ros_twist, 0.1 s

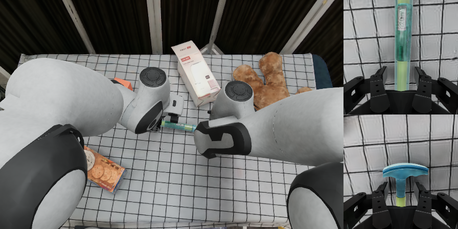R 441 -147 24, 0 0 -100, -100 9 0, 45. L 463 72 28, 0 0 -100, -100 8 0, 47. Camera 159 3 846, 38 2 -92, 8 -100 1

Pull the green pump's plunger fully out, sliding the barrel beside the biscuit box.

right_twist: {linear: {x: -0.003, y: 0.000, z: -0.001}, angular: {x: -0.03, y: -0.01, z: 0.00}}
right_gripper: {position: 0.005}
left_twist: {linear: {x: 0.000, y: 0.000, z: 0.000}, angular: {x: -0.01, y: -0.03, z: 0.05}}
left_gripper: {position: 0.006}
